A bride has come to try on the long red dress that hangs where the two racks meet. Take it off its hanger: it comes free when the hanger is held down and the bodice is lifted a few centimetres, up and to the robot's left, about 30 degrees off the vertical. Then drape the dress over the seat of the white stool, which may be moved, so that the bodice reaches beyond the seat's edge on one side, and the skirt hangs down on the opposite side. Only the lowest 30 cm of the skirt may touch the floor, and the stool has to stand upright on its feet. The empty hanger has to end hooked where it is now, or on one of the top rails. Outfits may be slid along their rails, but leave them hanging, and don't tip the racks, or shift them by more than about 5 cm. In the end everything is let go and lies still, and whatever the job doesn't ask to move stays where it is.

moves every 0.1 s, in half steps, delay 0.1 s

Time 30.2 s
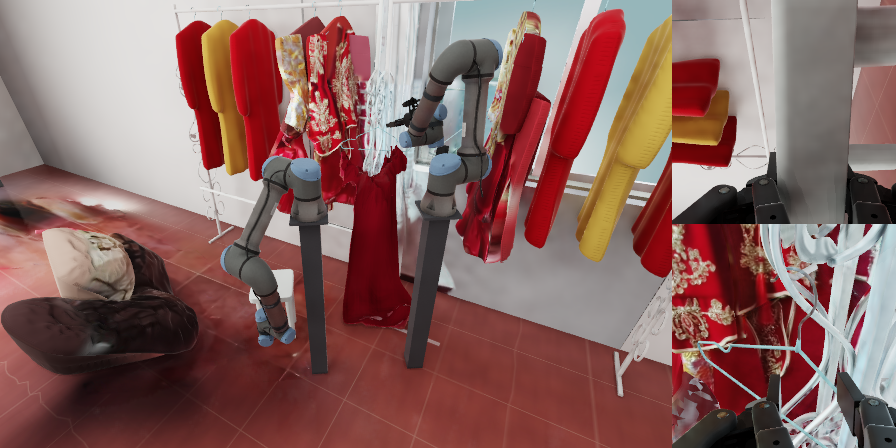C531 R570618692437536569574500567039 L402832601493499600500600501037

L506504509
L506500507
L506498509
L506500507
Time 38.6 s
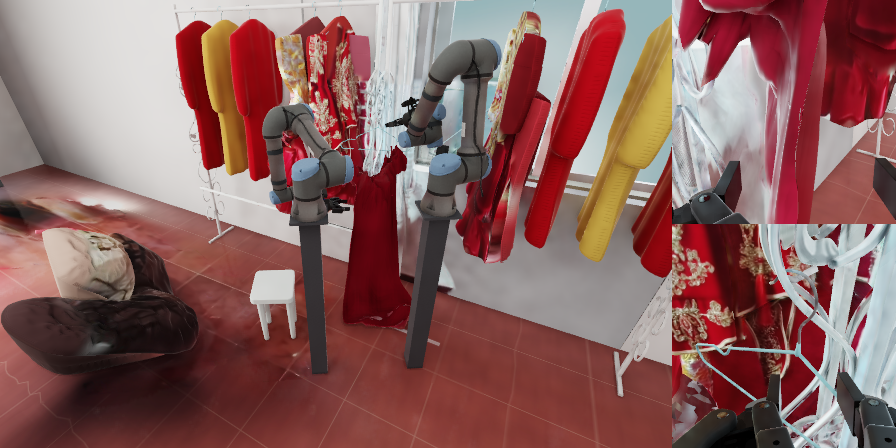C531 R568618695437535569574500567039 L520726672599508513513500401087

R462512545498498500500 L571524516500500500482
R465514540 L569520516500500500492
R468516535500498500494 L568514514500500500487
R468516533500500500494 L568512514500500500493
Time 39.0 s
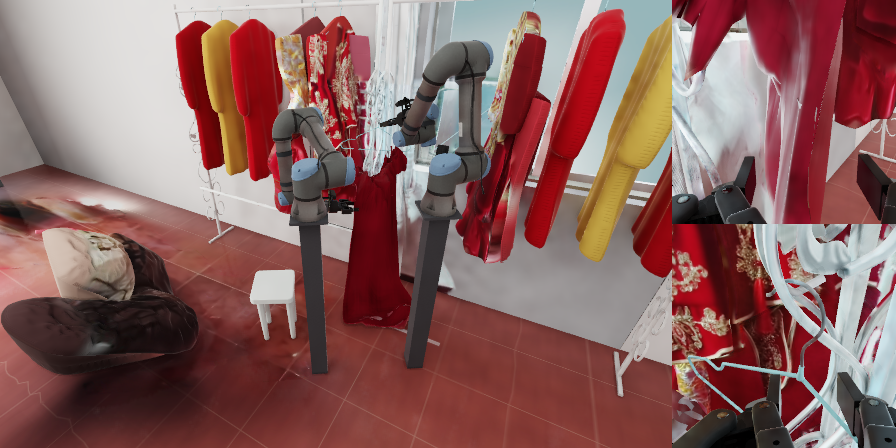C531 R561620702437536569574500568039 L533730675599508513513500401069

R474514530500500500492 L555508511500500500490
R478512523 L545506509498500500495
R490508512500500500467 L522504506498500500460
R497504505500500500469 L511502502500500500460
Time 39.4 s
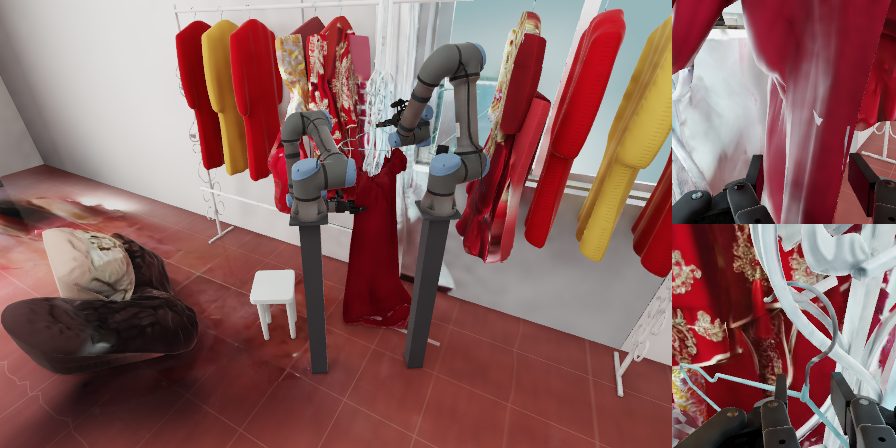C531 R557622707437536569573500568030 L542731677599508512513499401059

R500502502500500500471 L500500498500500500460
R500502502500500500486 L500500500500500500460
R500502500500500500495 L500500500500500500464
R500502500500500500495 L500500500500500500474
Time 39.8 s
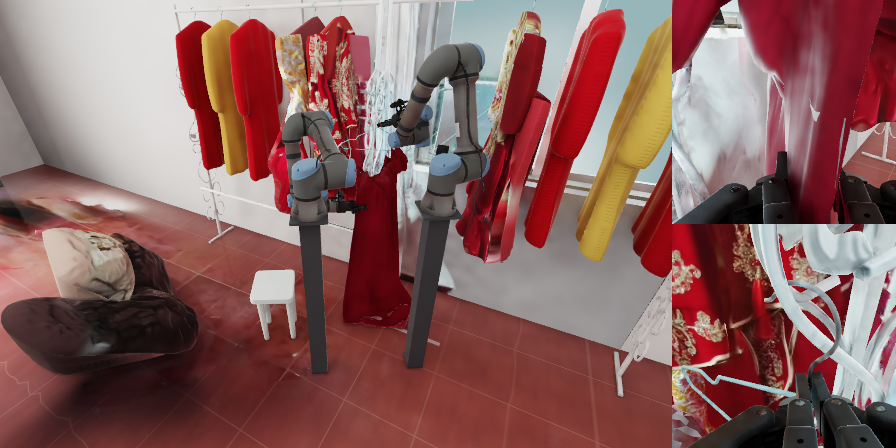C531 R557622707436535569573500568005 L542731677599508513513499401026

R500502500500500500495 L500500498500500500474
L500500500500500500475
hold
hold
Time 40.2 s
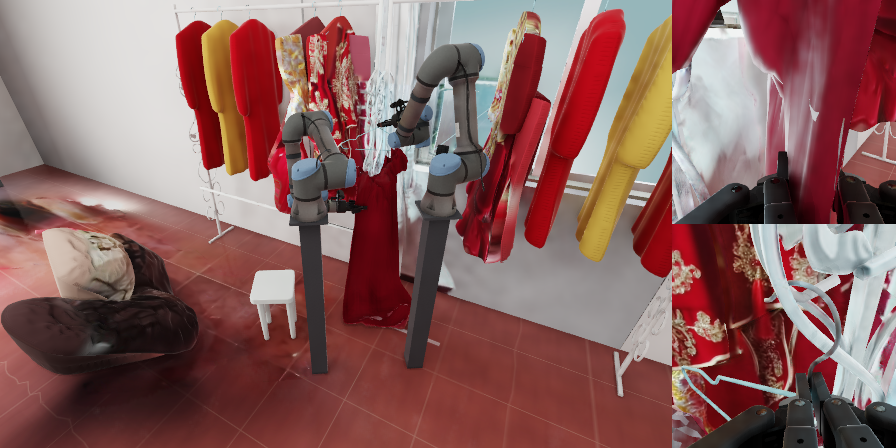C531 R557622707436535569573500568005 L542731677599508513513500401025

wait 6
L499494494494498501490
L498490488488498500490
L497474474472498502490
L495464466464498503490
L496452460454498505490
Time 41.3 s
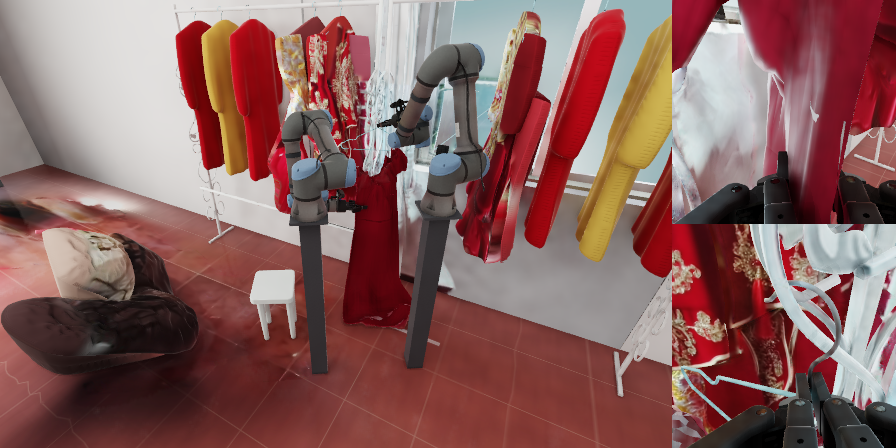C531 R557622707436535569573500568005 L542728673599511512514486402025

L494448460452500504490
L494444462449506502490
L495442466451508500490
L496440472451510500490
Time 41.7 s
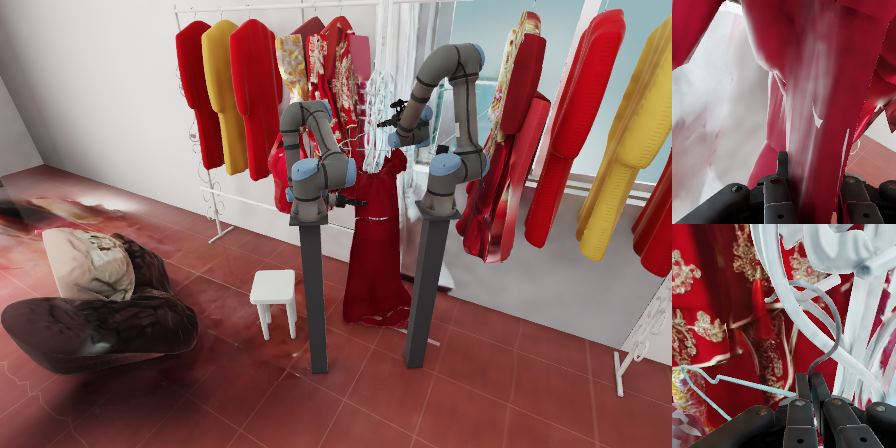C531 R557622707436535569573500568005 L541719665599516505512456411025

L497436474451508498490
L496434478451508498490
L498434480451508498490
L497432486451508498490
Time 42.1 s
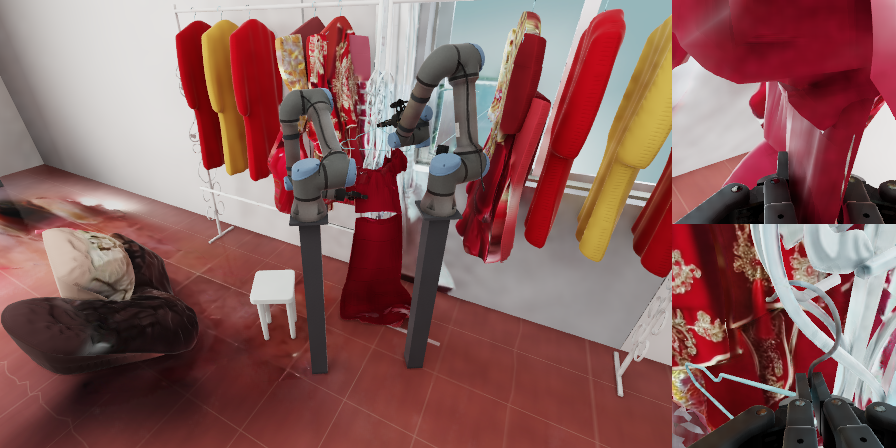C531 R557622707436535569573500568005 L540707661599514495507431428025

L500430490451506498490
L499430494451504498490
L500430498449504500490
L501430504449504500490
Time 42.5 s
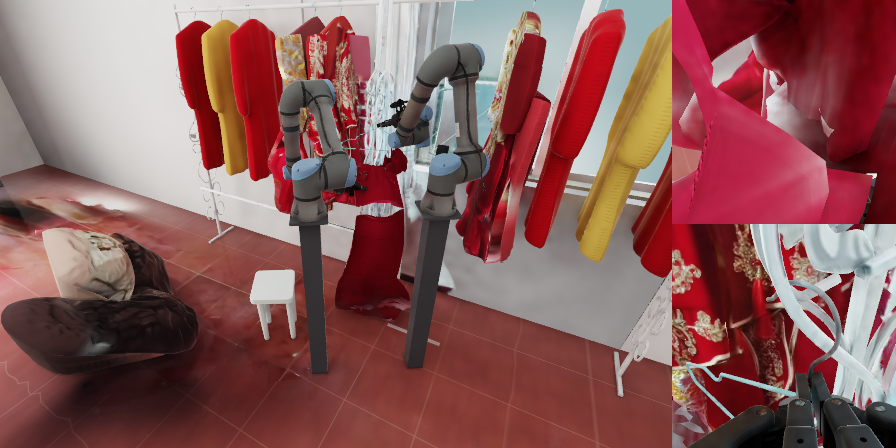C531 R557622707436535569573500568005 L540695660599511488504412453025

L502428508449502500490
L498434509459502498490
L493440507467502499490
L487446507483502497490
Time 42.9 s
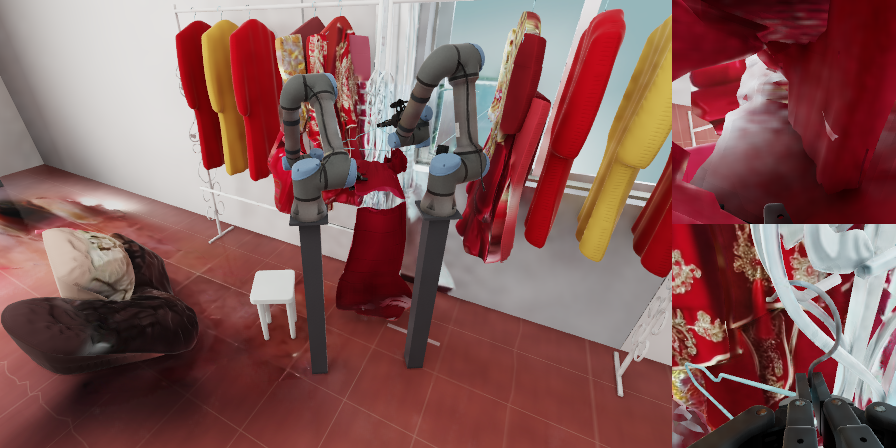C531 R557622707436535569573500568005 L540683661599506484503402479026

L481448506491502496490
L477450507499500494490
L477452507498502492490
L481458506
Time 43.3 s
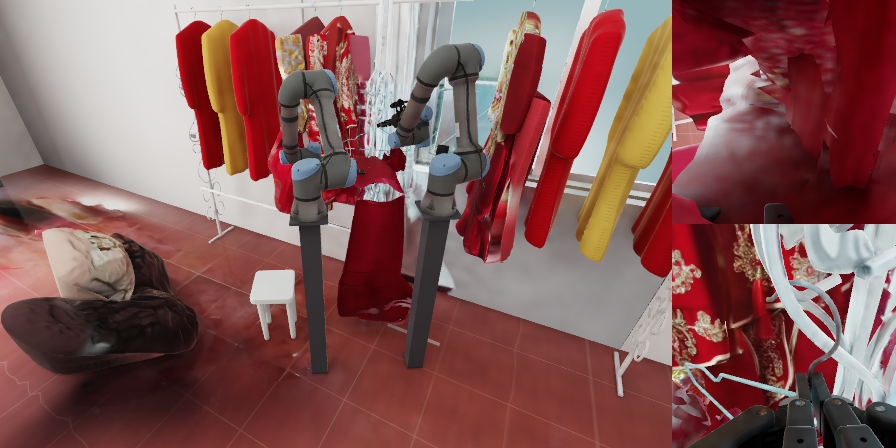C531 R557622707436535569573500568005 L537674662599502483499401483025

L483466506499502496490
L490480502
L494490501
L500496500
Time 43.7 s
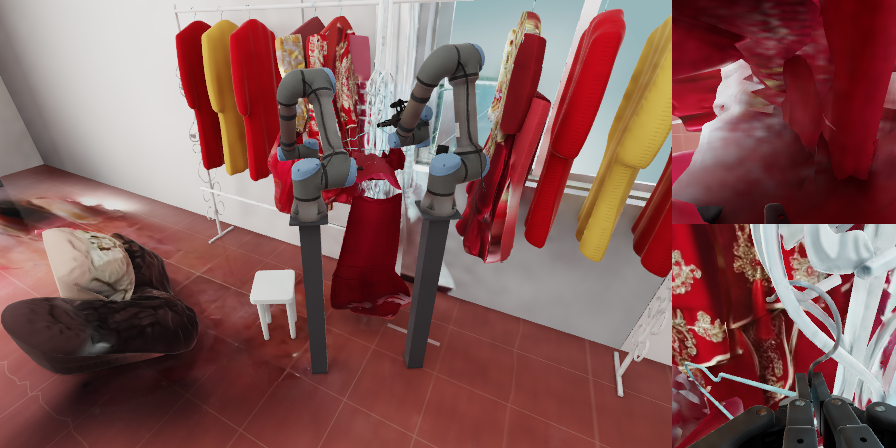C531 R557622707436535569573500568005 L535670663598500483497401484024

hold
hold
hold
hold
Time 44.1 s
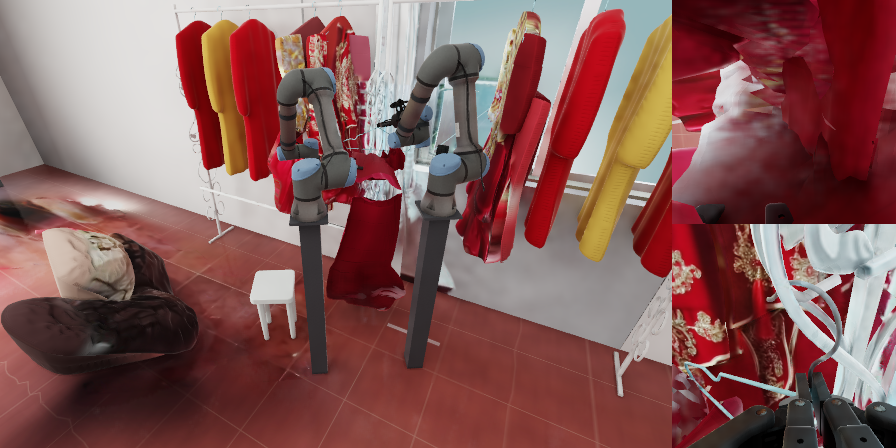C531 R557622707436535569573500568005 L534670663598500483498401484024

hold
hold
hold
hold
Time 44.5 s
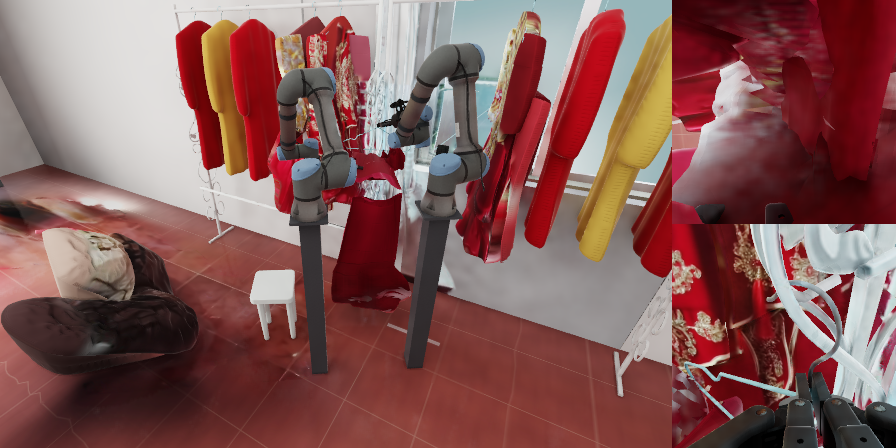C531 R557622707436535569573500568005 L534670663598500483498401484024

hold
hold
hold
hold
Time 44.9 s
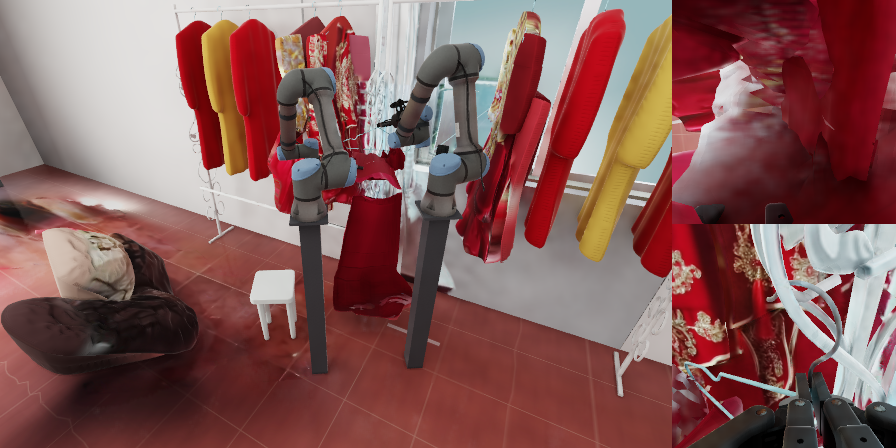C531 R557622707436535569573500568005 L534670663598500483498401484024

hold
hold
hold
hold
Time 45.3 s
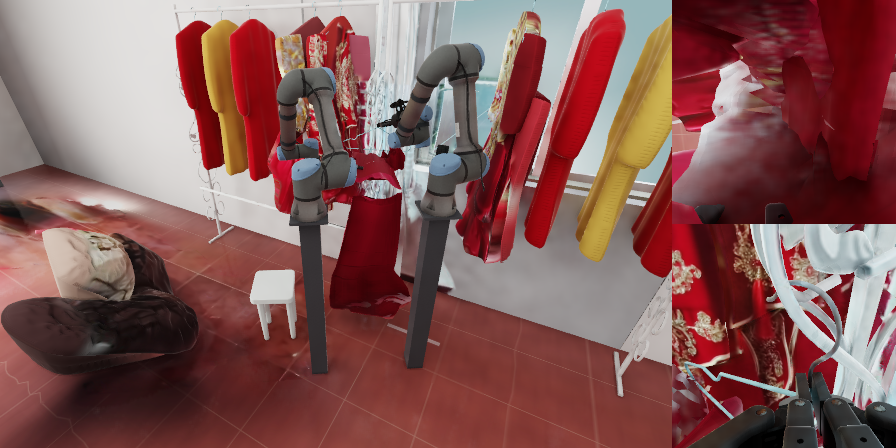C531 R557622707436535569573500568005 L534670663598500483498401484024

hold
hold
hold
hold
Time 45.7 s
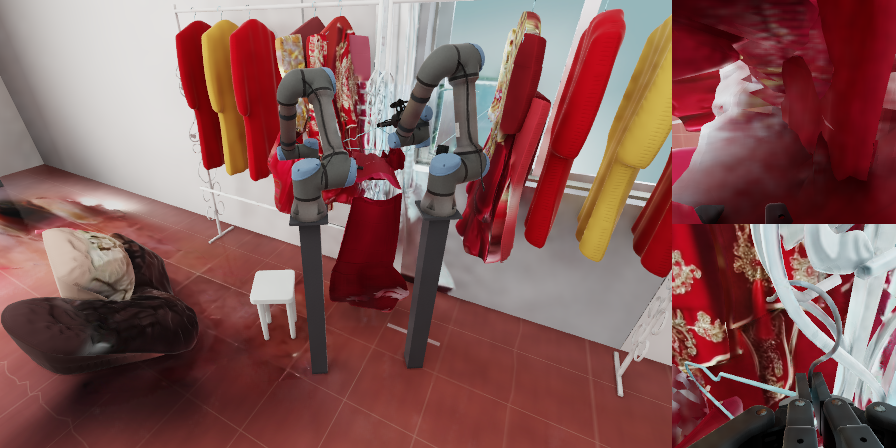C531 R557622707436535569573500568005 L534670663598500483498401484024

hold
hold
hold
hold
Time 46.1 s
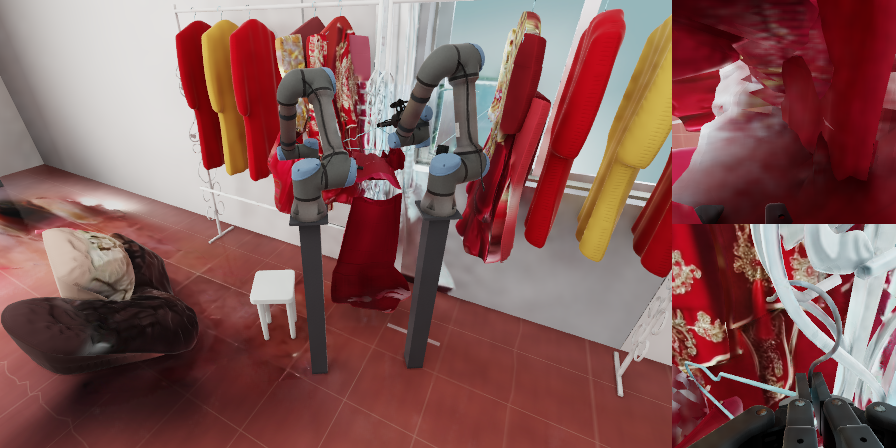C531 R557622707436535569573500568005 L534670663598500483498401484024

hold
hold
hold
hold
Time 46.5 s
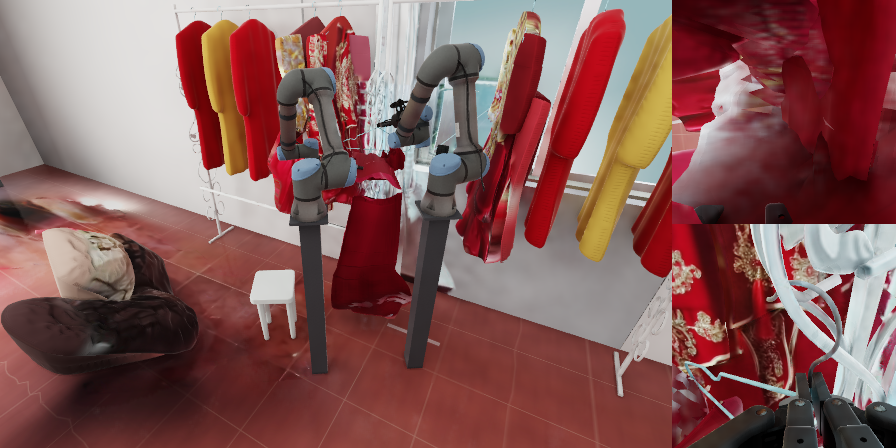C531 R557622707436535569573500568005 L534670663598500483498401484024

hold
hold
hold
hold
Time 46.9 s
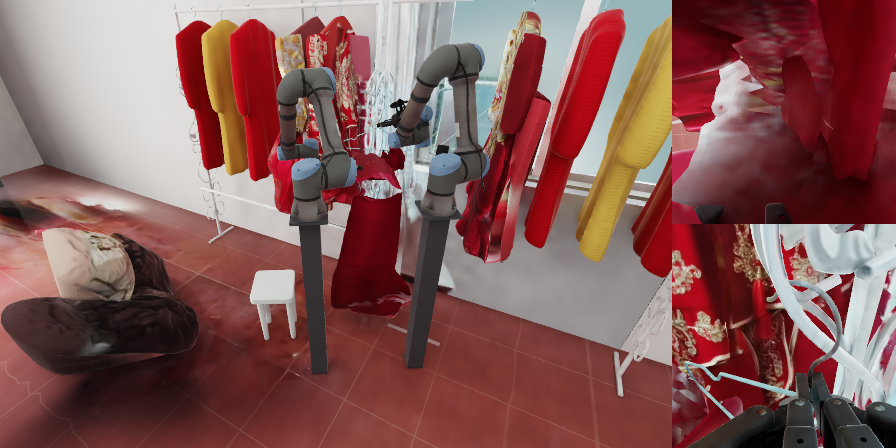C531 R557622707436535569573500568005 L534670663598500483498401484024

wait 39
L495492503501500494490
L489484506500500490490
L484480511499502486490
L484480511499502486490
L489488508498502490490
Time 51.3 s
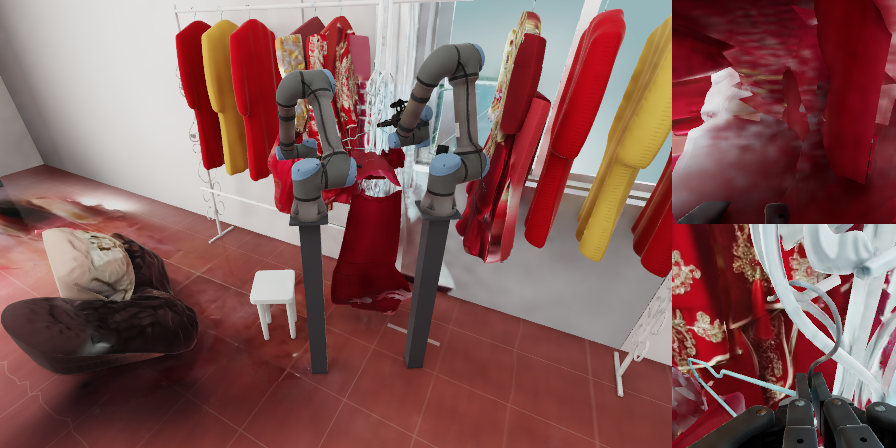C531 R557622707436535569573500568005 L532666664598493482490402484024

L496496501
hold
hold
hold
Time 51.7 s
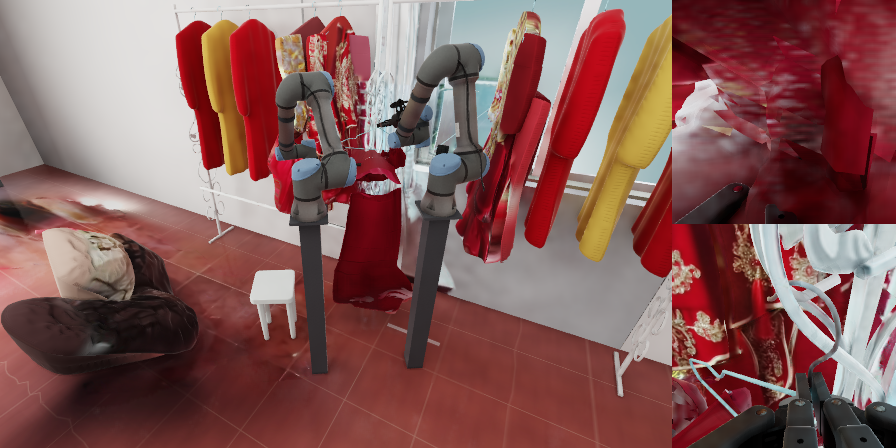C531 R557622707436535569573500568005 L532666665598491482488402484024

hold
hold
hold
hold
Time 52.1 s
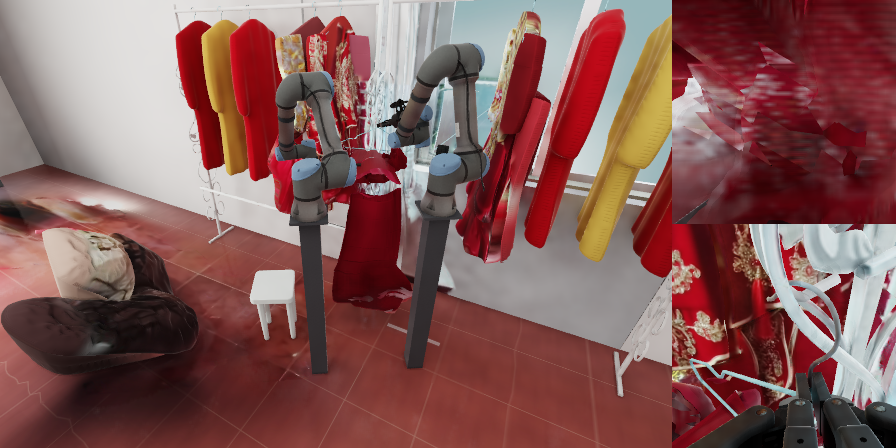C531 R557622707436535569573500568005 L532666665598491481488402485024

hold
hold
hold
hold
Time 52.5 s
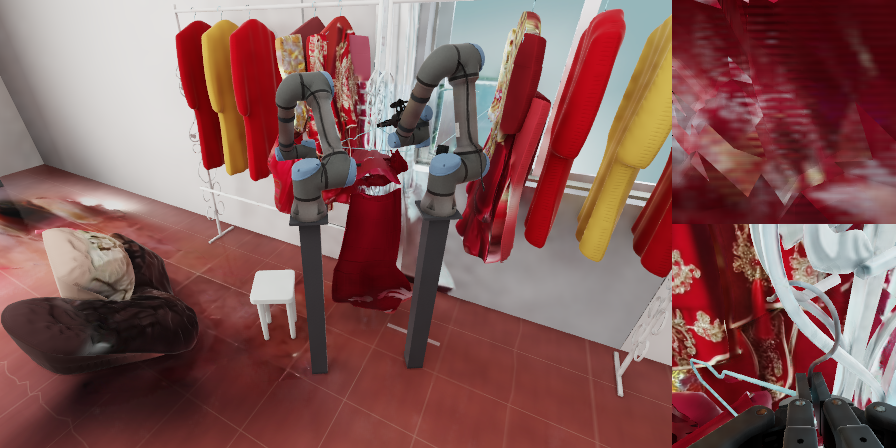C531 R557622707436535569573500568005 L532666665598491481488402485024

hold
hold
hold
hold
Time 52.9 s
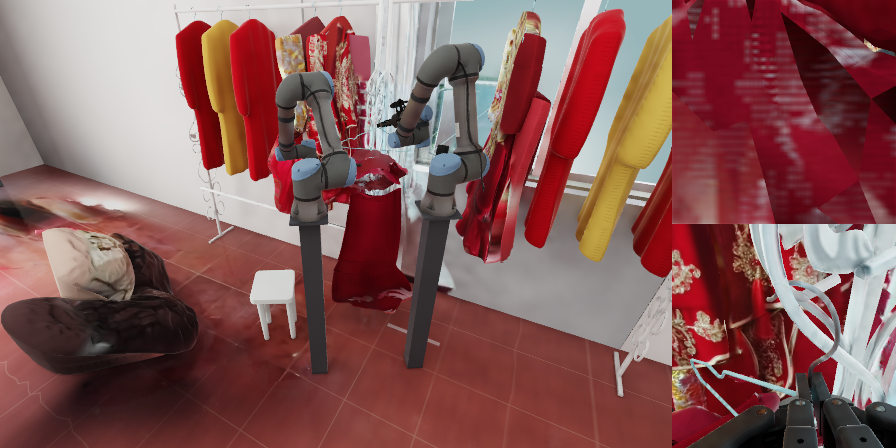C531 R557622707436535569573500568005 L532666665598491481488402485024

hold
hold
hold
hold
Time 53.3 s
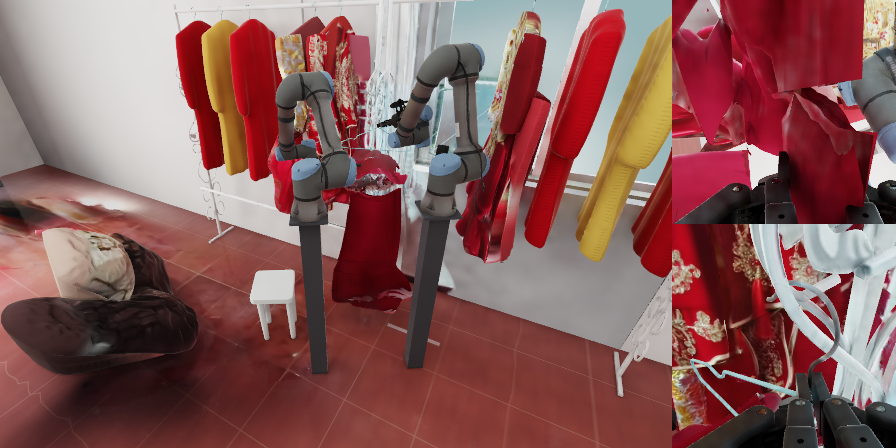C531 R557622707436535569573500568005 L532666665598491481488402485024

hold
hold
hold
R500500500500500500535 L491508494498498500490
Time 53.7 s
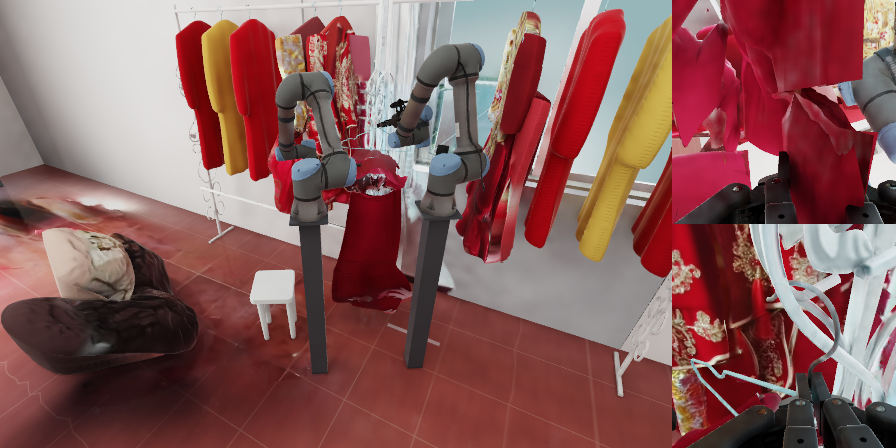C531 R557622707436535569573500568005 L532666665598491481488402485024

R500500500500500500535 L481516488496498499490
R500500500500500500535 L459536470489494496490
R500498500500500500522 L442550459483492495490
R510494490500500500510 L427562446479488496490
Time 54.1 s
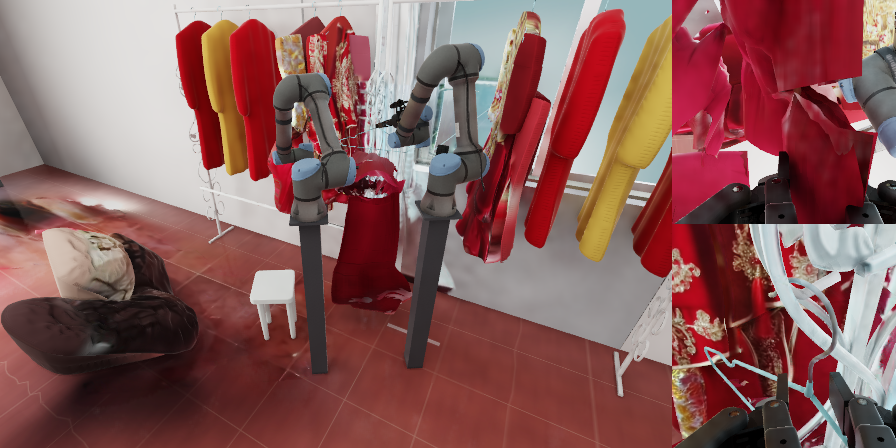C531 R557622707437536569573500568040 L526671660598488485487401490024

R519488482 L424564446479486496490
R533478464 L419566445482482493490
R542472455 L416566450484478493490
R550468445 L413564453487472495490
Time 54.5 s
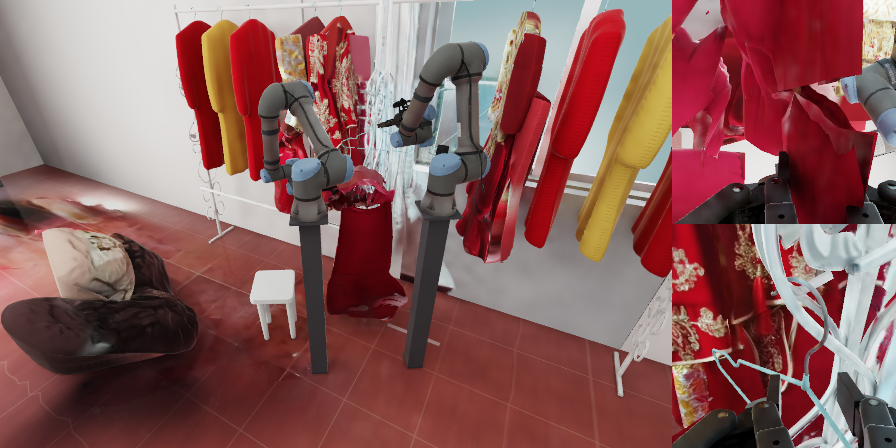C531 R562620701437536568573500568039 L511683650599484497484401500024

R552466446 L409562457489468494490
R558464447 L408560460491464494490
R562462446 L406558462493462493490
R572458444 L408560462495460495490
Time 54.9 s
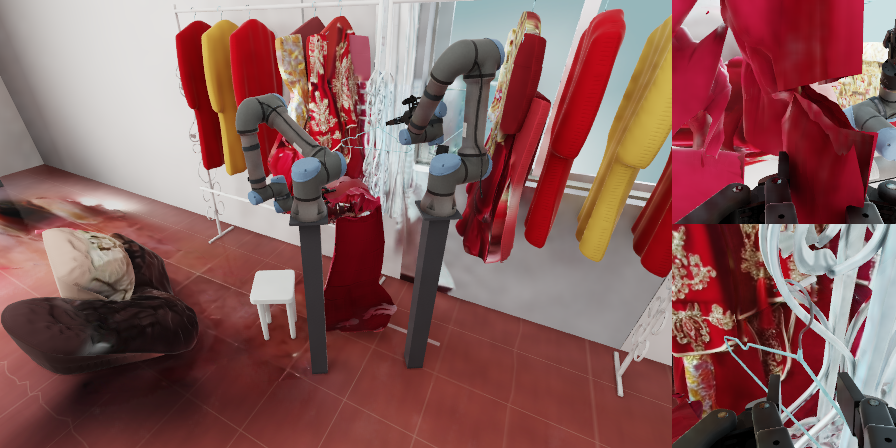C531 R572614691437536568573500568039 L494695643596481520480402502024

R576454443 L409562464497460496490
R580452445 L411566463497458496490
R578452443 L411566465497458496490
R577456445 L413566467498456498490
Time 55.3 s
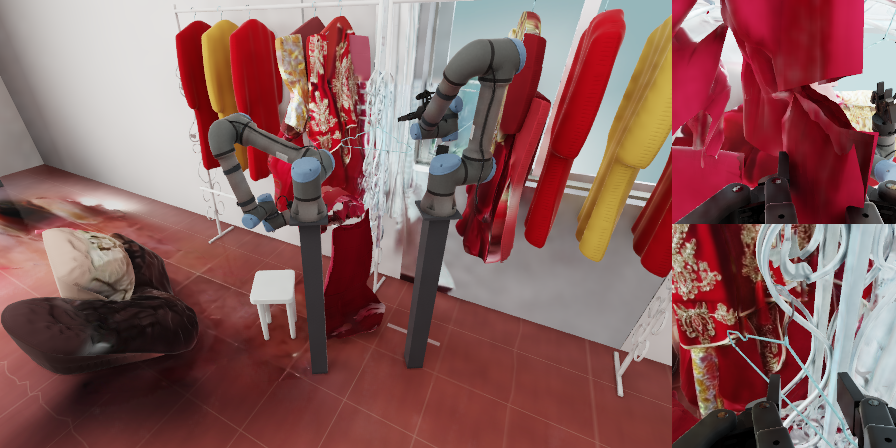C531 R586606681437536568573500568039 L477707636587480545478402499024

R575456446 L416568468500456498490
R557468460 L416566470500456500490
R541474471 L414566471500458498490
R518488488 L410562470498458500490
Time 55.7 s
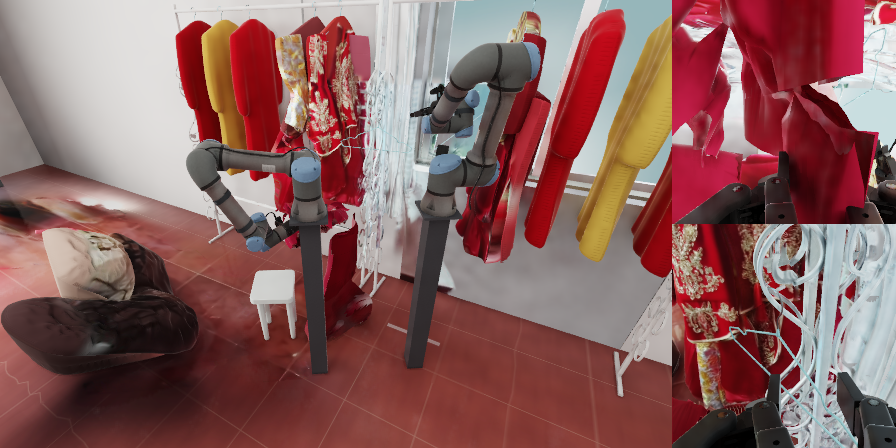C531 R597600673436536568573501568039 L462719630571480567479402493024

R507492496 L408562468500456500490
L404558469500456502490
L402556471500456502490
L400552470498458502490
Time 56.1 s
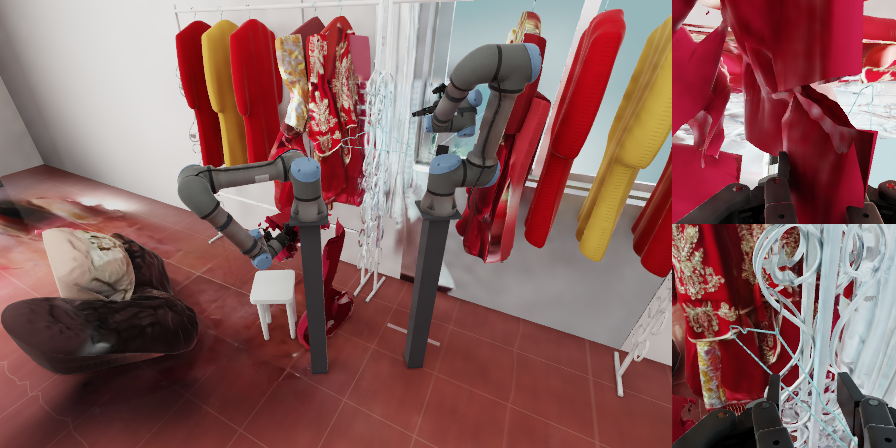C531 R598599673437536568573500568039 L445730625550480584482402488025

L395554469498456502490
L395550467498458502490
L393548465500456502490
L392544461498460502490
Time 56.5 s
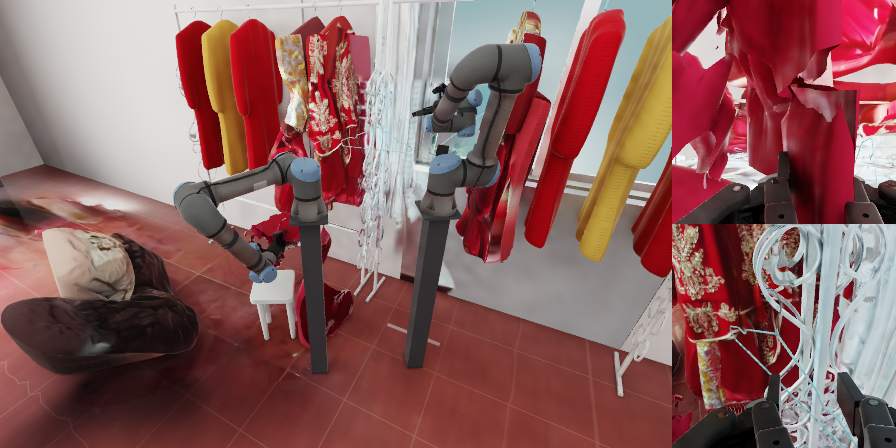C531 R598599673437536569573500568039 L425739619526482595488402484024

L393542457498460502490
L397538458496464503490
L401534457496464503490
L426524468498474500490
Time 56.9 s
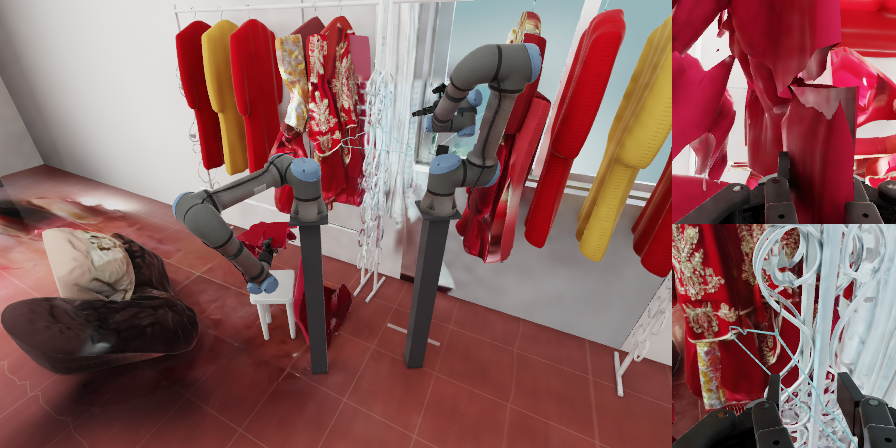C531 R598599673437536569573500568039 L407746611503484599493402484024

L450518478498482500490
L480508492500494500490
L491504496
hold
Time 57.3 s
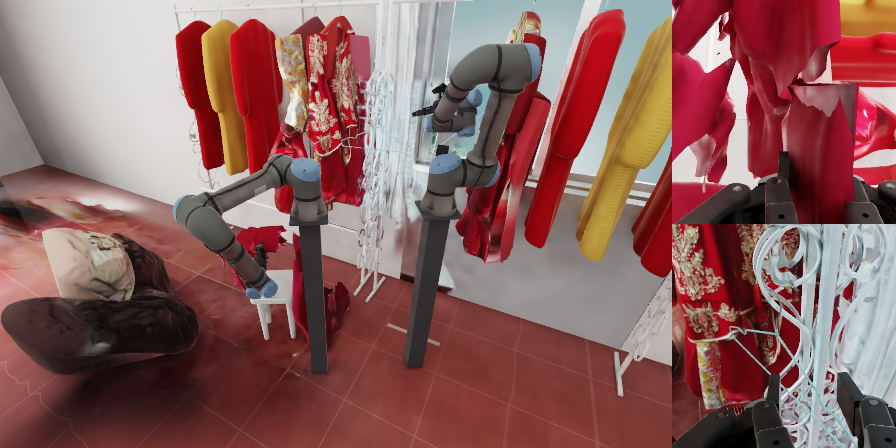C531 R598599673437536569573500568039 L400748608495484599494402484024

hold
hold
L485502499
L471504498
L436512497496500503490
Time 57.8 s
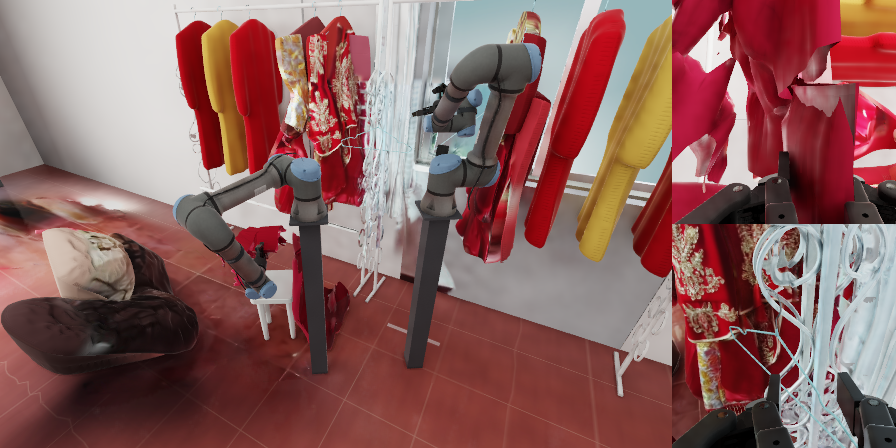C531 R598599673437536569573500568039 L399749608496484599494402483024

L413516494495498503490
L396530493495500503490
L398538490
L402554492
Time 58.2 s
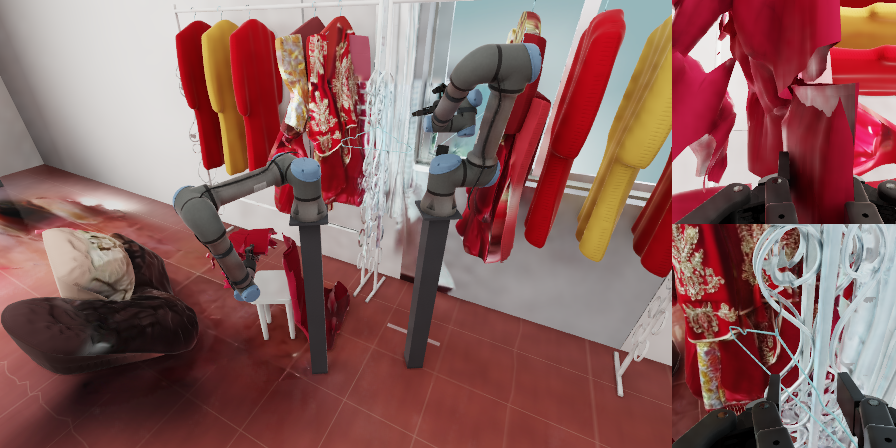C531 R598599673437536569573500568039 L382754607496486599495401486024

L413562494500500498490
L423572495497500496490
L430576496495500495490
L440582496493500493490
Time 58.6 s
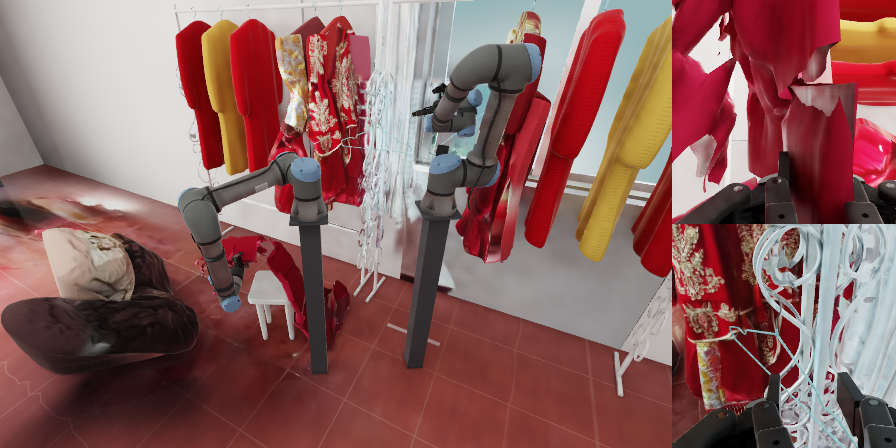C531 R598599673437536569573500568039 L367766606496488599494401487024

L446586497492500491490
L456586497490500490490
L461586498490500490490
L471582498487502488490
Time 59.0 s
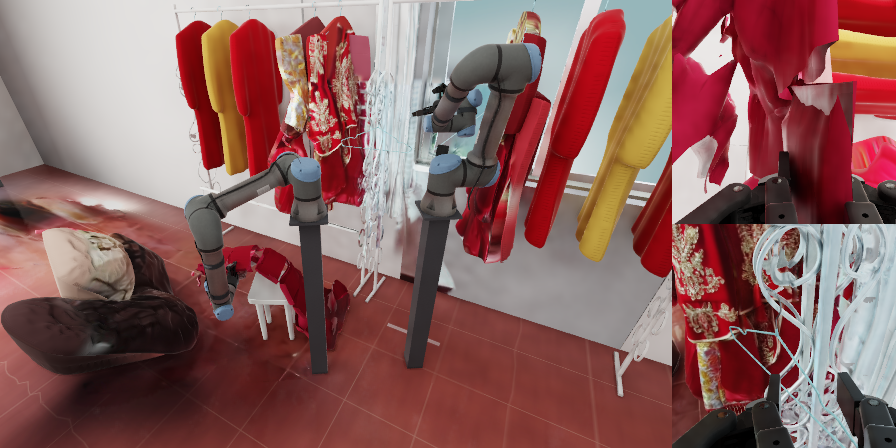C531 R598599673437536569573500568039 L359781605496494600487401493024

L475578499487502488490
L484576499487502486490
L485576499487502486490
L489572498487504486490
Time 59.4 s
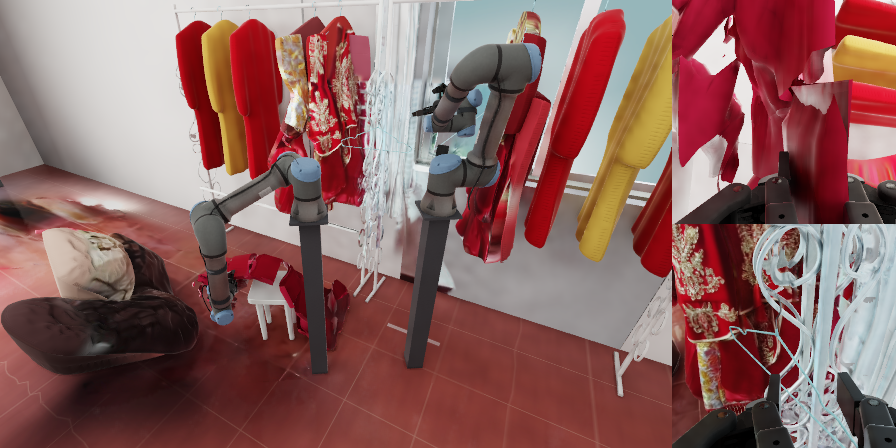C531 R598599673437536569573500568039 L355796605497502600479402501024

L492564500487504486490
L494560499489504486490
L496556499489502488490
L496556499489504488490
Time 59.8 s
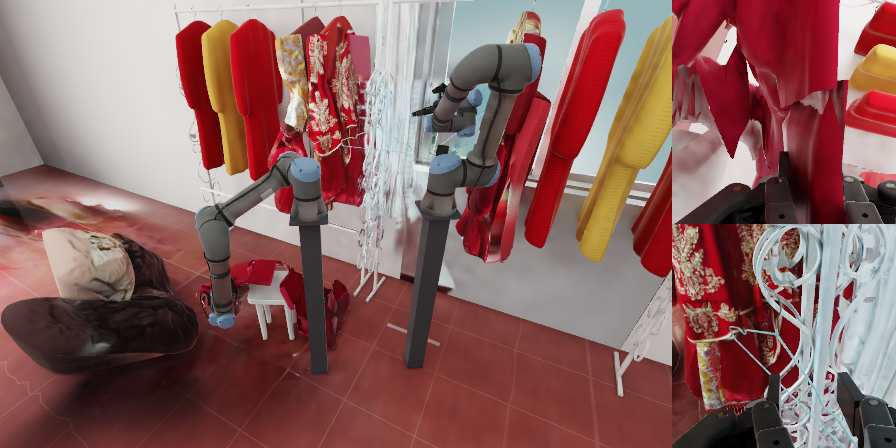C531 R598599673437536569573500568039 L354807605500510600471405509024

L496556499489504488490
L496548499489504488490
L498540498492502491490
L498520500495500495490
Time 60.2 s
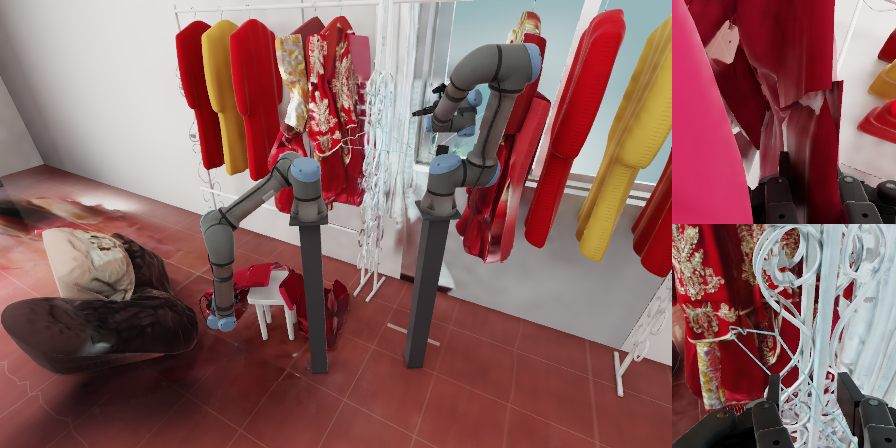C531 R598599673437536569573500568039 L354816604503516599464408516023

L498510500
hold
L496498499
L496498499
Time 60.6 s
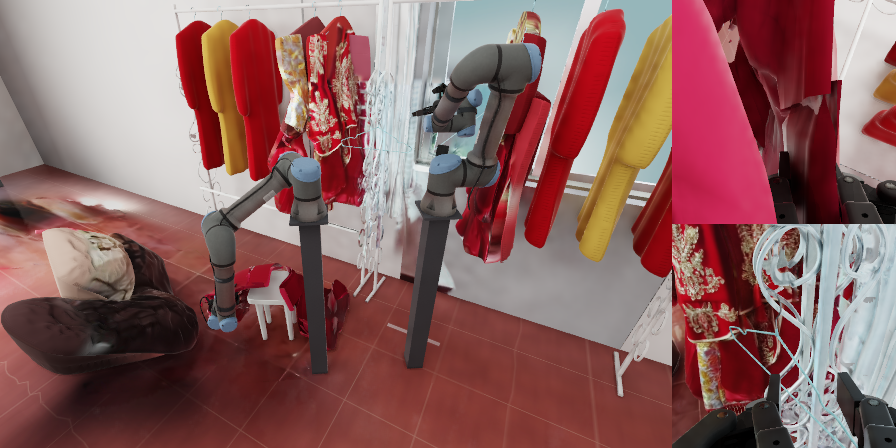C531 R598599673437536569573500568039 L354817605503517599463409516023

L496498499
L495498497
L495498497
L496500499
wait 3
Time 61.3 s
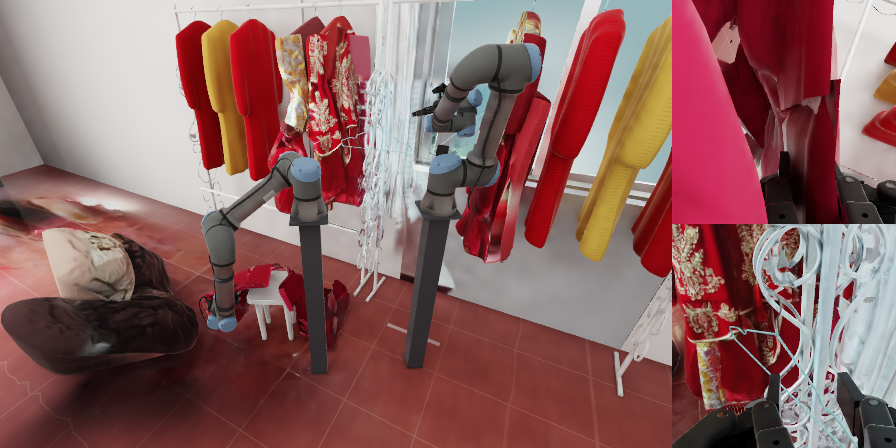C531 R598599673437536569573500568039 L353817604503517599464408517023

hold
L502500500500502500534
L502500500500502500534
L502500500500500500534
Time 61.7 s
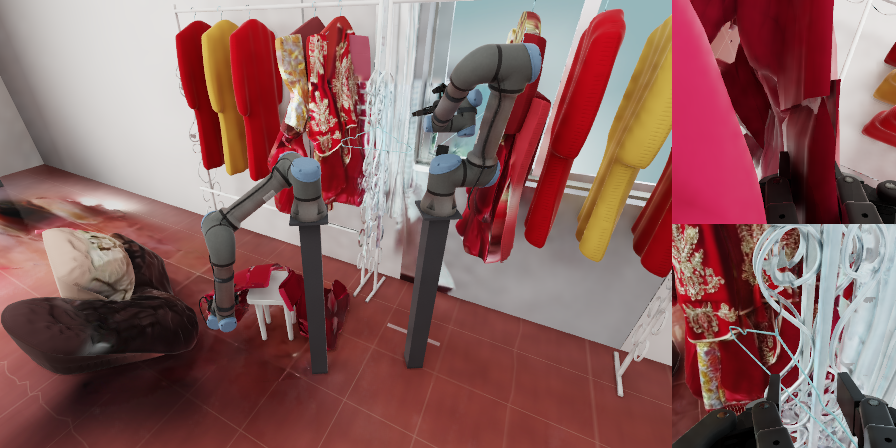C531 R598599673437536569573500568039 L353817604503517599464408517031

L500500502500500500526
L500500502500500500515
hold
hold
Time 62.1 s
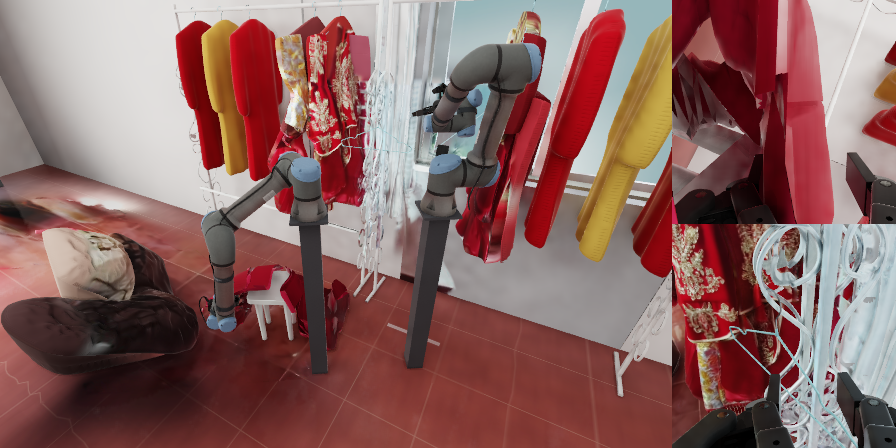C531 R598599673437536569573500568039 L353817605503517599464408517057

hold
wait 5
L499500486
L498498472
L497496445
